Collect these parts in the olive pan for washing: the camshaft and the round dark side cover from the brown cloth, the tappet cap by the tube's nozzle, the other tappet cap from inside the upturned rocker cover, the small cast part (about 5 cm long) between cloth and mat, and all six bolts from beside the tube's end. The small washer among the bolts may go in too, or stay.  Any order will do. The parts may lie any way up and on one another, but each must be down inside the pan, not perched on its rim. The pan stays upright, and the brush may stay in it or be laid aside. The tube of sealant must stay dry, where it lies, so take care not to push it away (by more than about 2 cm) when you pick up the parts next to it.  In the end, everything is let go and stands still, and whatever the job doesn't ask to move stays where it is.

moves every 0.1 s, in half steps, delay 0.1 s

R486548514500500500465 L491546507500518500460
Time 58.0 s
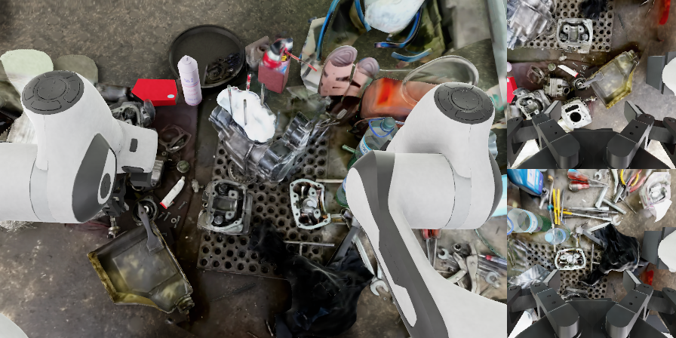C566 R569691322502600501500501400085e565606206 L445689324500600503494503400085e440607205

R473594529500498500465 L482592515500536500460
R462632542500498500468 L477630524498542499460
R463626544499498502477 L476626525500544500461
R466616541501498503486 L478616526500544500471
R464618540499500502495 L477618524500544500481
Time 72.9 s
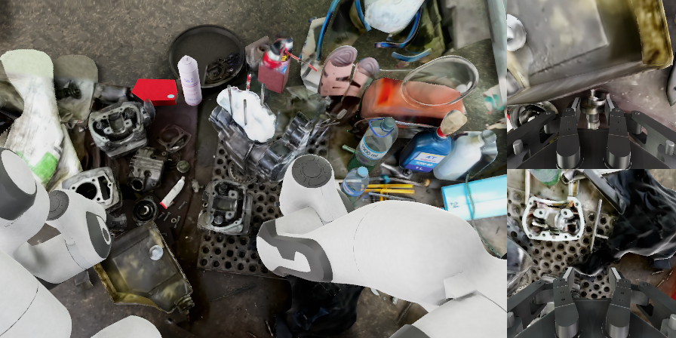C566 R531749323500600500512500401048e559601253 L407794330508599510403510478033e403632293

L453482471488526498490
L442488467488534498490
L442496465490534499490e462492459
L444496465494532500490e456496457
L444494461496530501490
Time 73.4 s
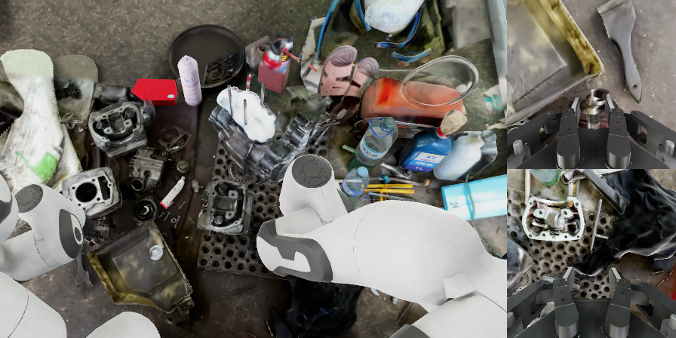C566 R531749323500600500512500401048e559601253 L394792321511599498401511504033e399628285

L448492460496528501490
L463484468497524501490
L467476467499520502490e477484445
L483454471502504501490e489466430
L499436474502488501490
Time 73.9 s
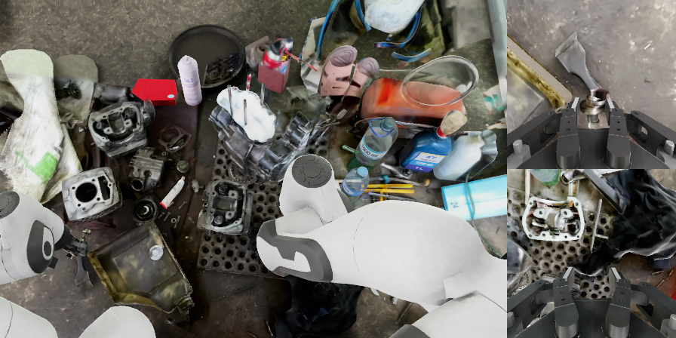C566 R531749323500600500512500401048e559601253 L384787312509599494403510521033e397623275

L556426480501466504490
L602428483499448508490
L624444480503442510490e604440494
L612454476505440510490e601452491
L607482474502438511490
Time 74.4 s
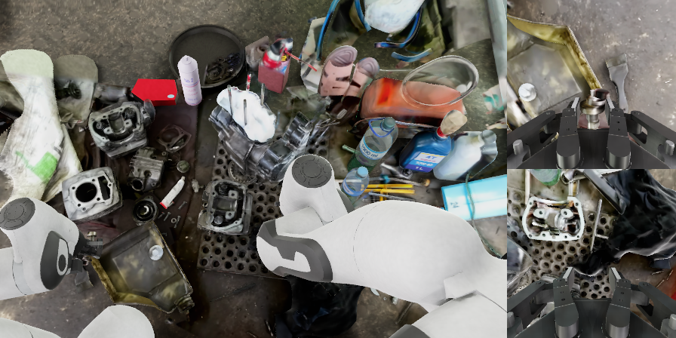C566 R531749323500600500512500401048e559601253 L407771305505600499404504472033e414611271

L616500478502436511490
L592554486501450509490e597548639
L579598486504460508490e587600692
L552618485504474506490e568630702
L520618492502486507490e553642680
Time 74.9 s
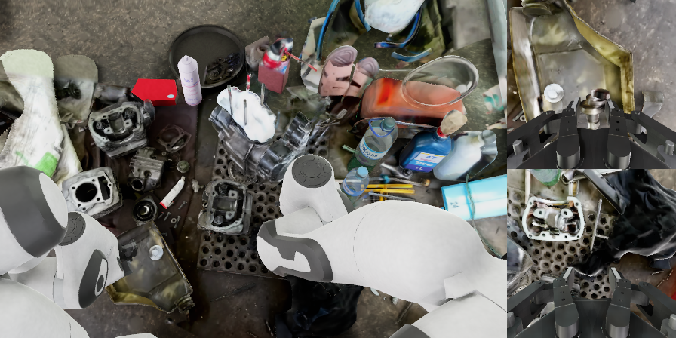C566 R531749323500600500512500401048e559601253 L424783301502600499414501449033e426616285

L496576505502496505490e526598600
L489528513
L492500506
L502502494
L506502502
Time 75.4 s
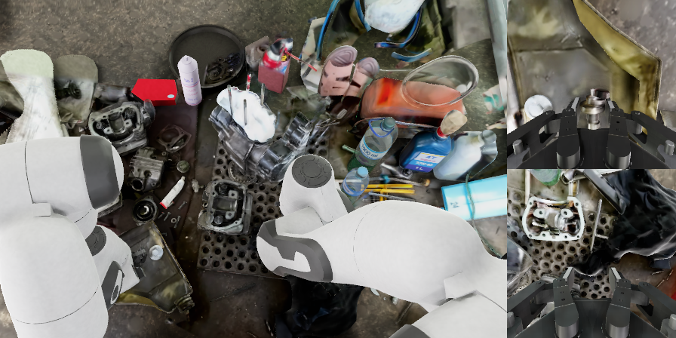C566 R531749323500600500512500401048e559601253 L423794301500600500415500447033e431632305

L501498504
hold
hold
hold
L500500500500500500514
L500500500500500500512
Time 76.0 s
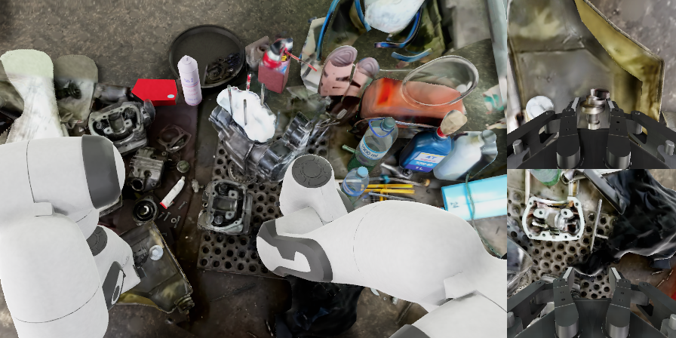C566 R531749323500600500512500401048e559601253 L423793302500600500415500447033e432630303

L504472514500500500512
L504442529500500500506
L508430562
L510438586
L512460604
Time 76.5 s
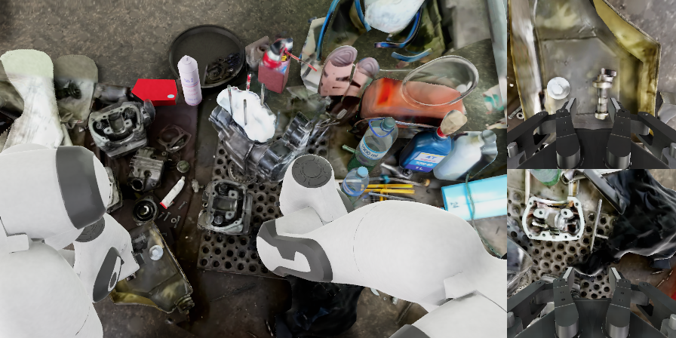C566 R531749323500600500512500401048e559601253 L424781314500600501415500447045e431619292

L514466605
L514492603
L514514605498498499500
L513542589
L513550572
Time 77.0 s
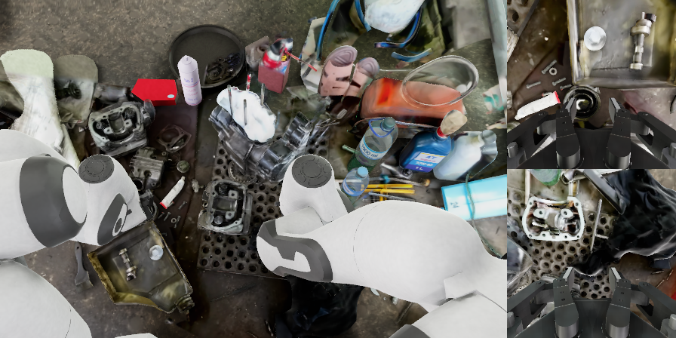C566 R531749323500600500512500401048e559601253 L427779340500600501415500447045e427617289

L505532534
L500510511
L499498496
hold
L503504499
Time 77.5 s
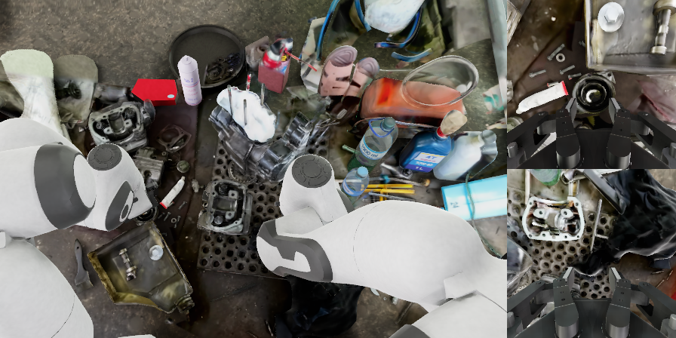C566 R531749323500600500512500401048e559601253 L428783344500600501416500446045e427622295

L502504501
hold
hold
hold
hold
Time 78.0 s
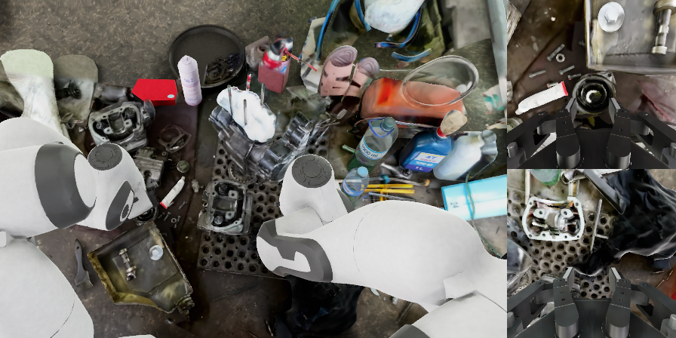C566 R531749323500600500512500401048e559601253 L428783344500600500415500447045e427623296

hold
L501512498500500500540
L499524496500500500540
L499540496500500500537
L497546497500500500527
L497546501500500500517
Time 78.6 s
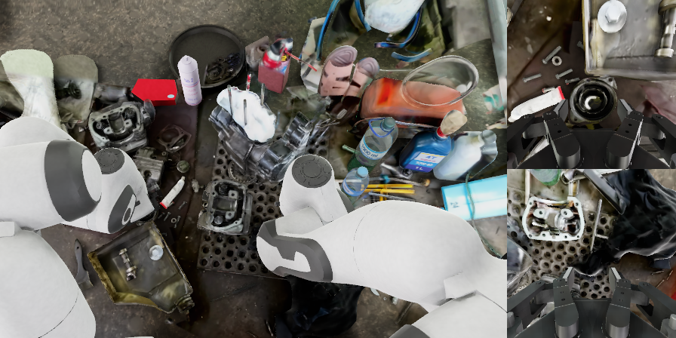C566 R531749323500600500512500401048e559601253 L428791343500600499416500446081e427628300

L497544503500500500508
L499530504
L499518502
L499504502
hold
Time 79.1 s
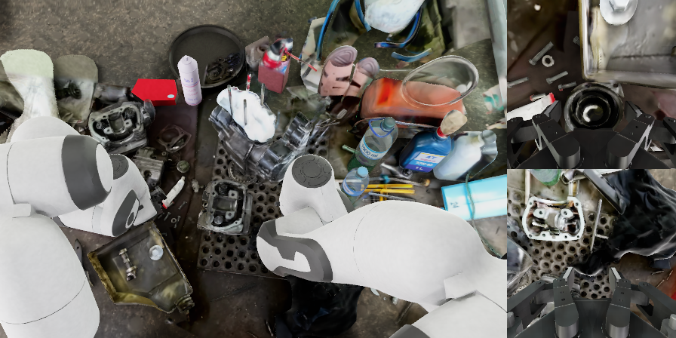C566 R531749323500600500512500401048e559601253 L428797344500600499416500446085e427634305

hold
hold
L498498499502500501460
L498496499502500501460
L501494498500500500460
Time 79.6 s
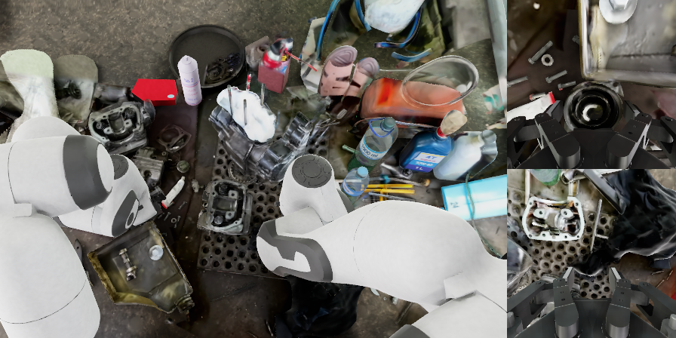C566 R531749323500600500512500401048e559601253 L428797344500600500416500446071e428633304

L500494500500500500460
L497460503500500500460
L495426507500500500460
L496384501498500499460
L499372491
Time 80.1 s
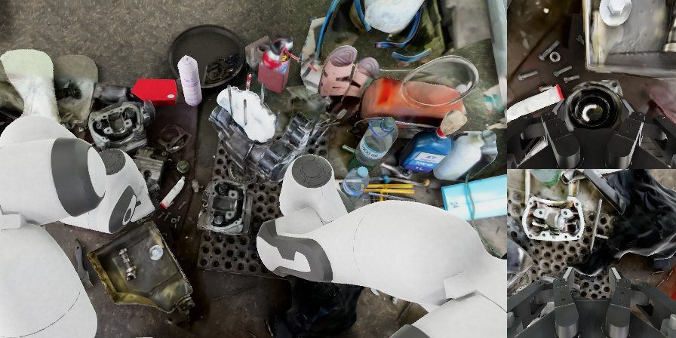C566 R531749323500600500512500401048e559601253 L427781345500600500416500446070e429623295

L516412442497466501490
L530454403495432502490
L548494371495418502490
L544496376496414505490
L535504379495412507490
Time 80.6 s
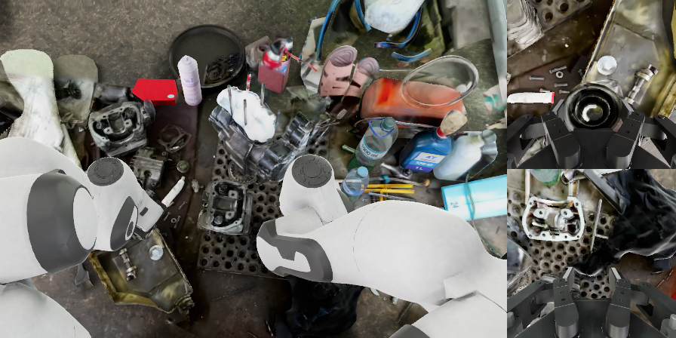C566 R531749323500600500512500401048e559601253 L434772322499600495459495409070e435612283

L540514381494412504490
L534550404494410504490
L526582420494410504490
L521598448497428503490
L519590464497442501490
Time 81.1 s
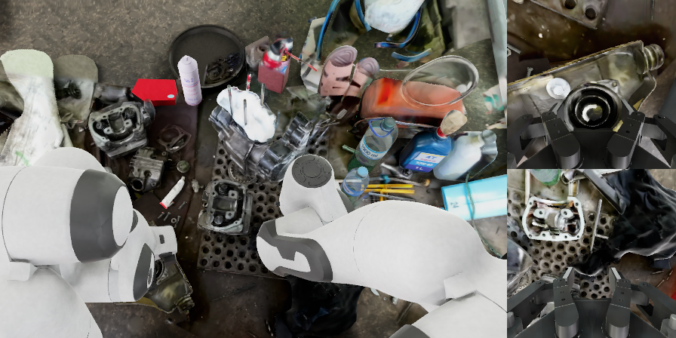C566 R531749323500600500512500401048e559601253 L442787297500599488537489408070e441618291

L507554487500470500490
L503532497500494500490
L502510501
hold
hold
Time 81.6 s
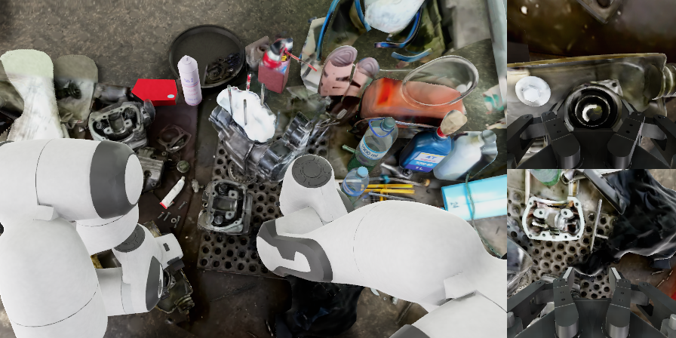C566 R531749323500600500512500401048e559601253 L443795295501599488549489413070e439632305

hold
hold
L500498500500500500514
L500500500500500500514
L501464515500506500514
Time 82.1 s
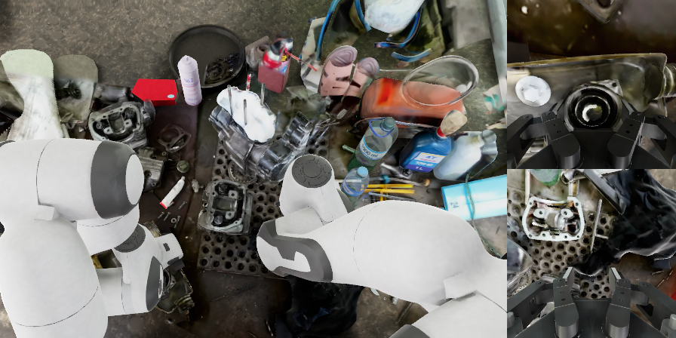C566 R531749323500600500512500401048e559601253 L443795295501599488549489414077e440628301

L502430530503510499507
L507406564503526499500
L509412582501540498500
L513440607501546498500
L512458617503546499500
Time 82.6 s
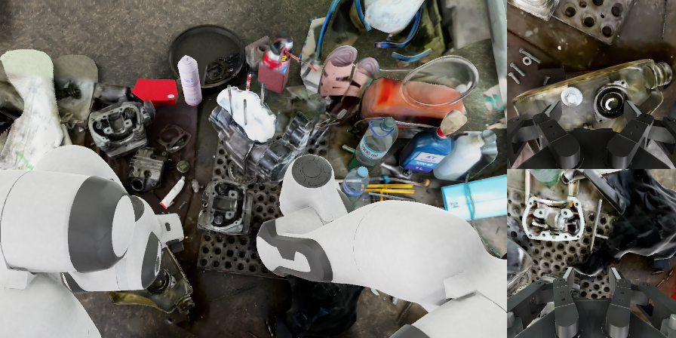C566 R531749323500600500512500401048e559601253 L445776313500600492523492403084e443613286

L507488619503544499500
L510502620503544499500
L513518624503544499500
L512524623503544499500
L510530622503544499500
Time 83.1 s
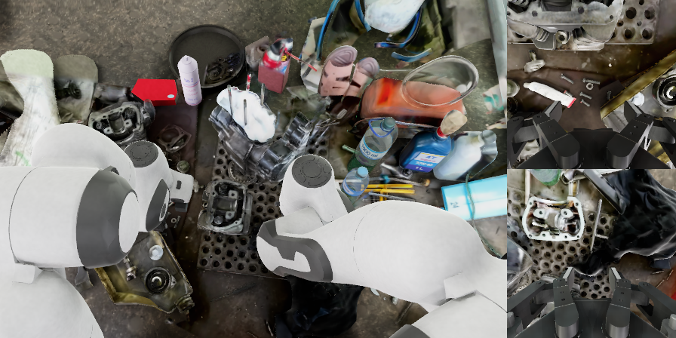C566 R531749323500600500512500401048e559601253 L448776344499600496482496402084e443617290

L512534623503542499500
L513538624501542498500
L514538622501544498500
L510534610503538499500
L506530596503532499500
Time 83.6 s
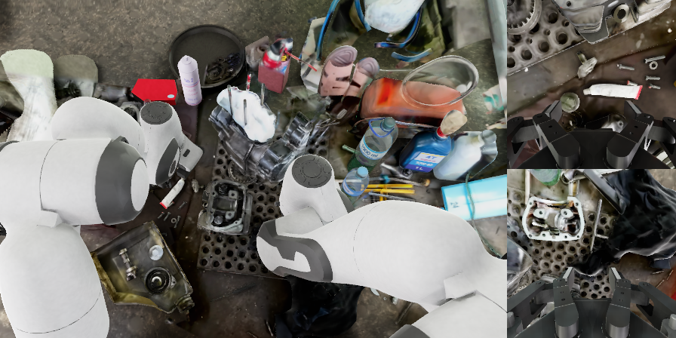C566 R531749323500600500512500401048e559601253 L452784375499600500445499416084e441630304

L504518548501518498500
L501506515
L498498493
hold
hold
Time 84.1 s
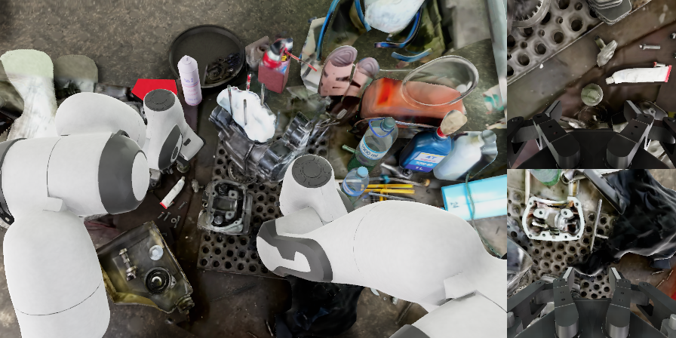C566 R531749323500600500512500401048e559601253 L452786381500600500439500421084e440636308

hold
hold
hold
hold
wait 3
L503528499500500500465
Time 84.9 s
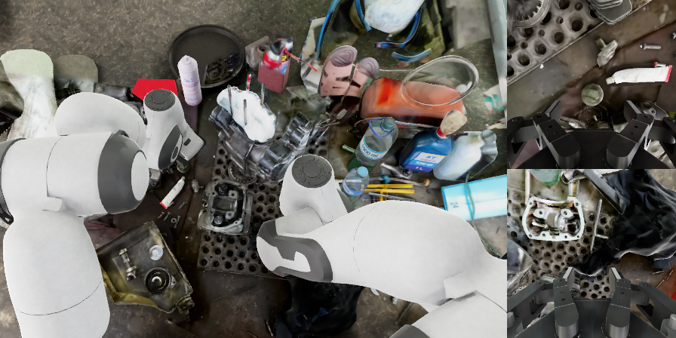C566 R531749323500600500512500401048e559601253 L452786381500600500439500421084e440638309

L505554498497500501465
L504558499499500502469
L501538504502502501479
L496512505502502501489
L496510501
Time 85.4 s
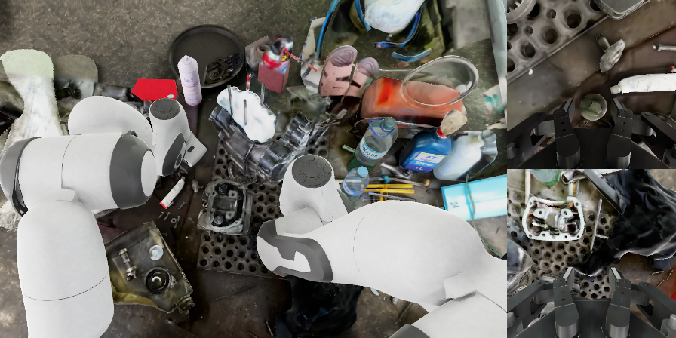C566 R531749323500600500512500401048e559601253 L453796381500600499439499421049e440644313

L497508501
hold
hold
hold
hold
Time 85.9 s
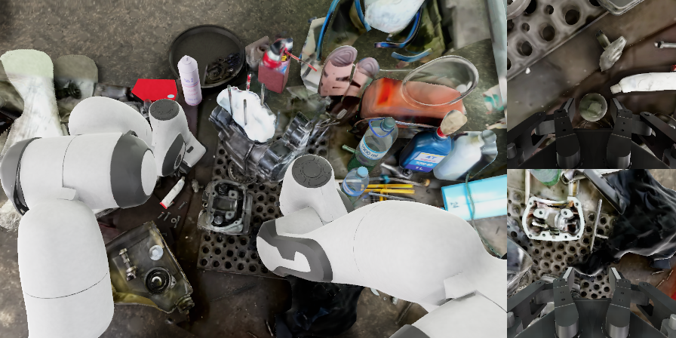C566 R531749323500600500512500401048e559601253 L453797381500600499438499421049e440645313

hold
L501498498500500500460
L501498498500500500460
L500498500500498500460
L500498500500500500465
L500462500500500500465
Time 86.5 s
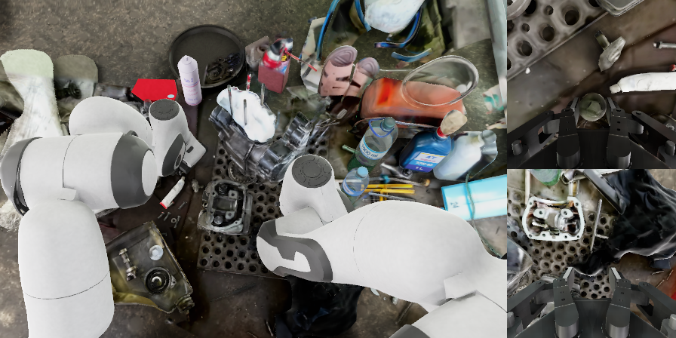C566 R531749323500600500512500401048e559601253 L453796381500600500439500421035e440640310

L500426500500500500465
L493398476500488500490
L487402453498478499490
L474450412498460499490
L464486392500446500490
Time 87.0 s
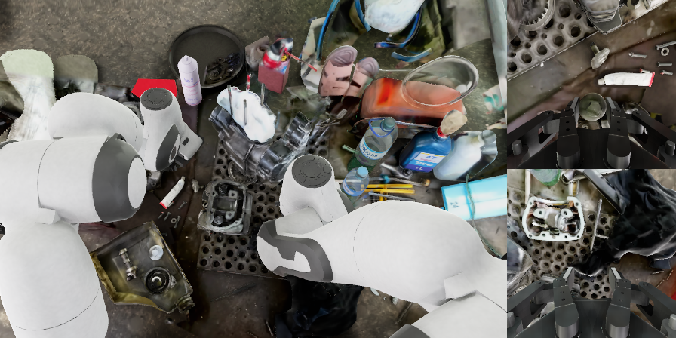C566 R531749323500600500512500401048e559601253 L449777370499600499458499409035e441627301

L460508380502442501490
L463504383502442501490
L465494390502442501490
L463494389502444501490
L462498385502444501490
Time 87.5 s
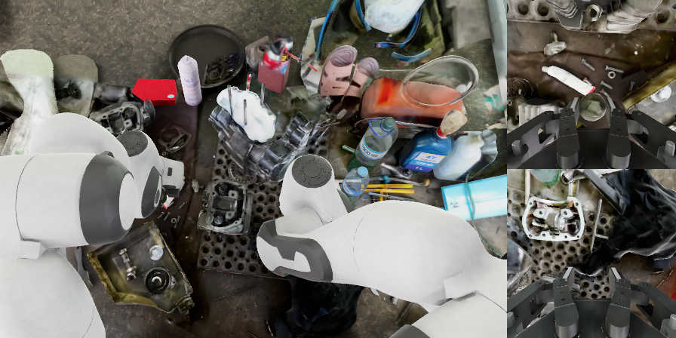C566 R531749323500600500512500401048e559601253 L439778343499600499506500400035e440618292

L462498385500444500490
L465498390501442498490
L465498390503442499490
L471530409503454499490
L479562427500466500490
